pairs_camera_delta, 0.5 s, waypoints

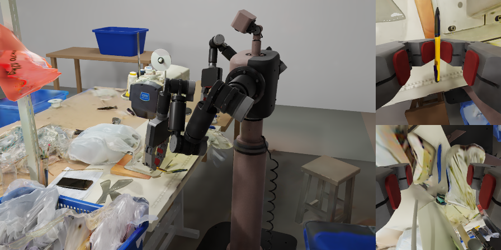R 129 -80 2371, -7 100 -3, 60 1 -80, 106. L -153 194 1785, -17 85 50, 54 -34 77, 9. Camera 847, 0 -94 -34

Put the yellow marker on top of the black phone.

R: position x=+0 y=+0 z=+0 | L: position x=-202 y=+20 z=-46 rotation rx=+3.0 ry=-10.7 rz=+6.1 grip=-1
